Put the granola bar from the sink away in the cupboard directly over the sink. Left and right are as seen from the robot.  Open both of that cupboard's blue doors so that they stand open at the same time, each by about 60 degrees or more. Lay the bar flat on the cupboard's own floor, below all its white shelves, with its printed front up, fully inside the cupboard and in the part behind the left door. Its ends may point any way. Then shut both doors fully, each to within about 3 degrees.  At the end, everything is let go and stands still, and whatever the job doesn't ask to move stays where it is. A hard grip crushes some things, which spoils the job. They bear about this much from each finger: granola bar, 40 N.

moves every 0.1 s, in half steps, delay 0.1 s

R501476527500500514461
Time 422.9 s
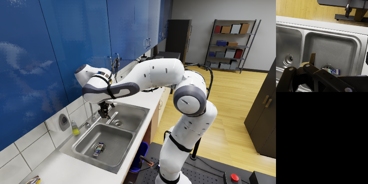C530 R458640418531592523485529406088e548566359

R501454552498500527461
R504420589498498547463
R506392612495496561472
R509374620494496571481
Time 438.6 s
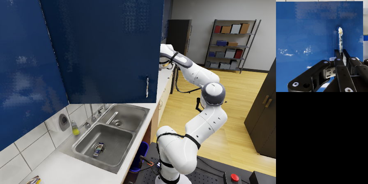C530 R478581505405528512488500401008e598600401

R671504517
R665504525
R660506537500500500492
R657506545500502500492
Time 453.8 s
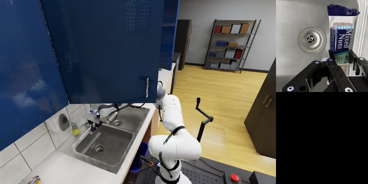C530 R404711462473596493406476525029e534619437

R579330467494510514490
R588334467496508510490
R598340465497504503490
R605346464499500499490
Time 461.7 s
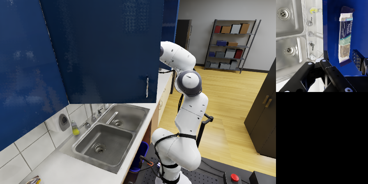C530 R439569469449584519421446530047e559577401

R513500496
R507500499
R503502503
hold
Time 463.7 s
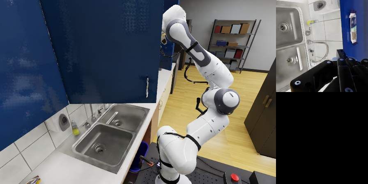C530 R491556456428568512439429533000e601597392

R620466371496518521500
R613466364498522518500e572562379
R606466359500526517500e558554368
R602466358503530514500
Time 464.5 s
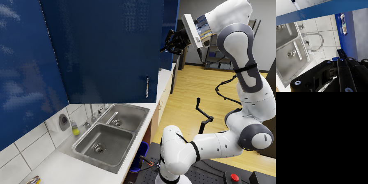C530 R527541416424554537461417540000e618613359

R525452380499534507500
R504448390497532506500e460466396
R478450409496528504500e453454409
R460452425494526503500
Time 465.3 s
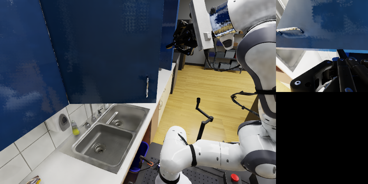C530 R527532388437550560475414545000e611610334

R399476532493498504500
R408480546493498507500
R432484556493502507500
R453486563493506507500
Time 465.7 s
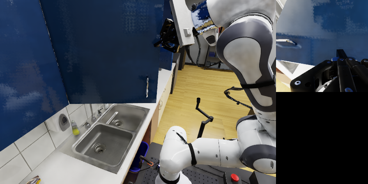C530 R515531391438551560474415546000e608604335

R468486587493514504500
R475486612493522504500
R468486650493530501500
R456486678493534501500e428422495
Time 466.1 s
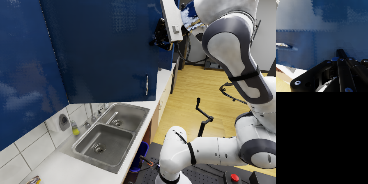C530 R512531401441553561476417550000e605599336

R443486693492532500500e415410505
R432486699492530500500
R421484696494526500500
R412480693496522501500
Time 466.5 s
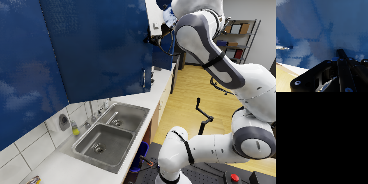C530 R506532425451556567482419555000e596590337

R401478684497514503500
R394476677497510506500
R387474665500504506500
R381474653500498506500
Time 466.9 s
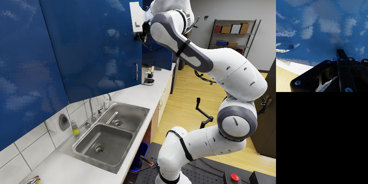C530 R493532450456558569485420558000e585579344

R379474636500492506500
R377474623501486507500
R382472608501482507500
R385472597503482509500
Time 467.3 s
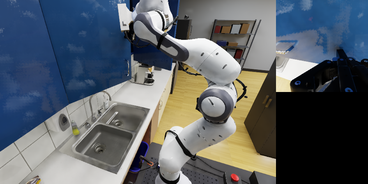C530 R477532468454558567483420558000e572571356

R392472584504480507500
R398472576506480509500
R408472566506482509500
R416472560506482509500
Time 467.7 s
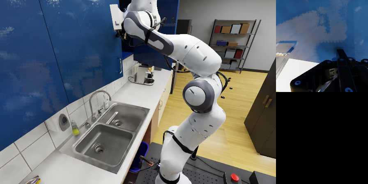C530 R464532477448557563480420556000e563568364

R427474552506484509500
R436474546506486509500
R449474536506490506500
R459474532506492506500
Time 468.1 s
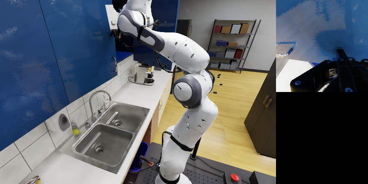C530 R453532483441556558476419553000e555567369

R469476528506494506500
R476478524504496507500
R480478522504498507500
R483480522504498507500
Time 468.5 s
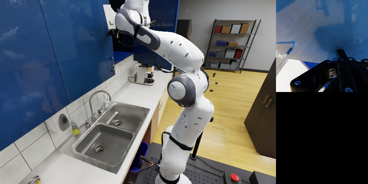C530 R450531484439555557474418552000e551566371

R486480520503498506500
R489482520503498506500
R490482518503500506500
R491484517503500506500
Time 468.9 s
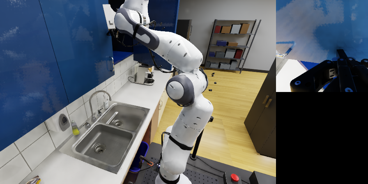C530 R449531485439555557474418551000e550566372

R491484517503500506500
R493486515
R494490511
R496494507
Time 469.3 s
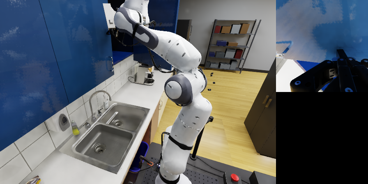C530 R448529486438553557475417550000e549566372

R497498503
hold
hold
hold
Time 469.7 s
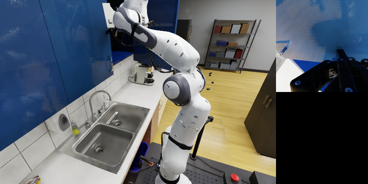C530 R447529487437552558476417550000e548566373

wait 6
R530502490
R557502483499498501500
R603506485496496504500
R642514490493492507500
R668522508489488508500
R677532520484482513500
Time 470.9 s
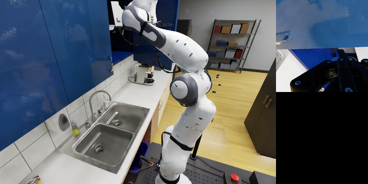C530 R460527488435550557479416550000e556567371

R672536530483476517500
R661538535481474521500
R655538532484474524500
R651536528488474525500
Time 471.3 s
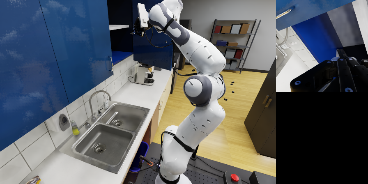C530 R489530496427547549483418554000e570571372

R653532521490474527500
R654530514491474528500e586550528
R658528510494476531500e586556528
R661524507497478531500
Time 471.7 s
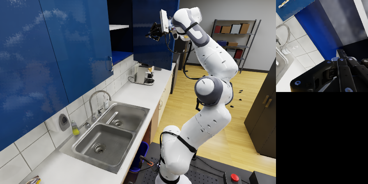C530 R515536503417538540490418556000e583577376

R660524506498478533500
R660524506498478533500
R658526513500478534500
R660528520501480535500
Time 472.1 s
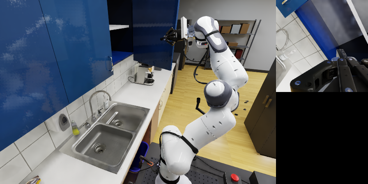C530 R541541506409524534499418557000e595587380

R652530532503480540500
R647532541504482541500
R623536553504486541500
R601536560505488540500
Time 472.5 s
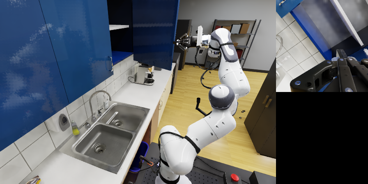C530 R565547513405506529512418556000e603599389

R570534568505492534500
R550528571505492531500
R521518569504494524500
R501510566504496518500
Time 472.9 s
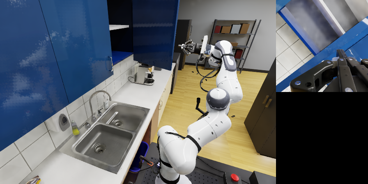C530 R576555525405488527525420554000e605610401

R470500561503496511500
R451492559503498506500
R437486542
R430484529
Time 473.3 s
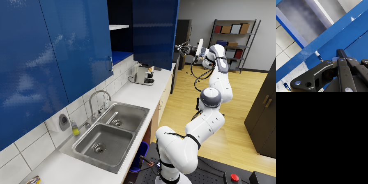C530 R571557534405481524530421554000e601615411

R439488507499500499500
R446490485
R444490457499494496500
R438492434499488496500
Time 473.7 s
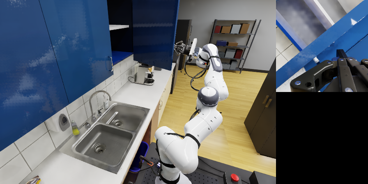C530 R562556537405480523530421553000e598614413

R410496406499478493500
R383496390499474493500
R357498383497472491500
R340500383497472491500
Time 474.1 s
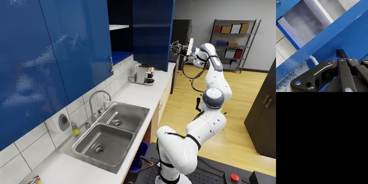C530 R550555527403480513524421556000e603613407

R328502391497474491500e522484454
R323504400499478493500e512482466
R321504412499482493500
R322504422500484494500
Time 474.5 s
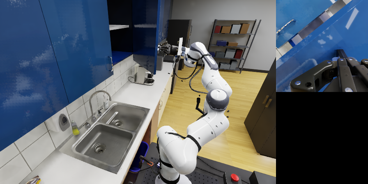C530 R525555514402482499514420559000e605611403

R327504438500488494500
R331500451500492494500
R338498466500494494500
R345496476500498494500
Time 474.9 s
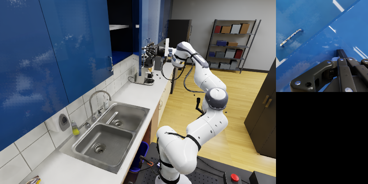C530 R500556506402483492509421560000e602609405

R357496486
R369494495
R383494500501504496500
R395494508501504496500
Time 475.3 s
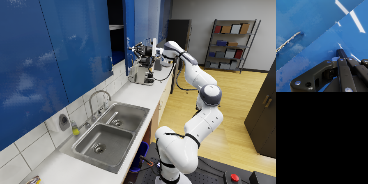C530 R478556504402483491508421561000e596606410

R408496512501506493500
R419494515501506493500
R432492519501508496500
R440488519501508496500
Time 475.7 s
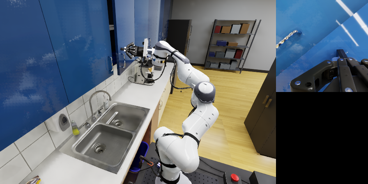C530 R464557505402484492507421561000e589605415

R453488518503506497500
R463486517503506497500
R474486514503506497500
R483486511501504496500
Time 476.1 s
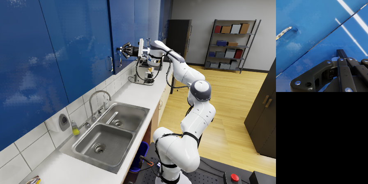C530 R457557507401484494508421560000e585604417

R486486508
R489486508
R490486507
R491486506
